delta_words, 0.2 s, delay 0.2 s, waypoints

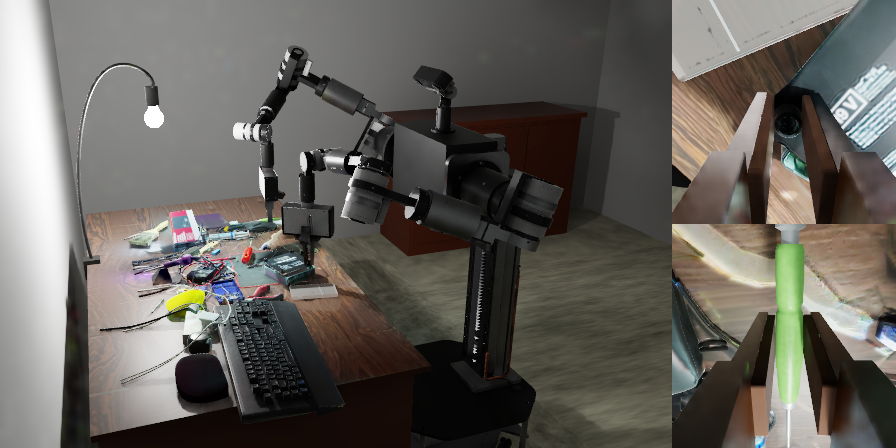R -226 744 2104, 0 100 0, 23 0 -97, 11. L -77 744 1740, 1 100 1, -97 1 23, 11. Camera 824, 0 34 94, 100 0 0

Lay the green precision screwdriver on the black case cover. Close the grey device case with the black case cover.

R right 0 cw 1 close 6 L right 2 down 9 away 50 tipnear 1 ccw 6 tipleft 1 close 11
